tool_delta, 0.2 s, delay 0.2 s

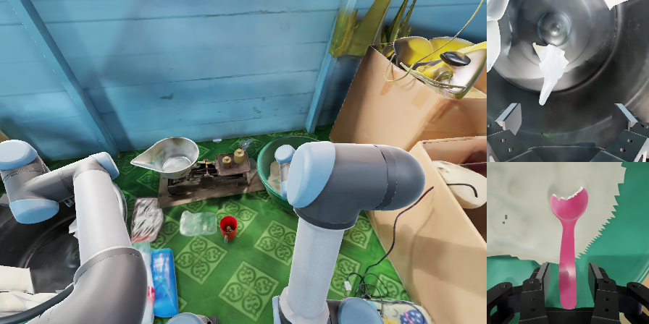R 317 823 584, 55 83 8, 82 -56 12, 37. L -625 646 392, -32 94 13, -95 -33 1, 85. Camera 1008, 1 75 66, 100 -1 0

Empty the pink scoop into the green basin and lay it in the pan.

R497498506499499501501 L500500500500500500501
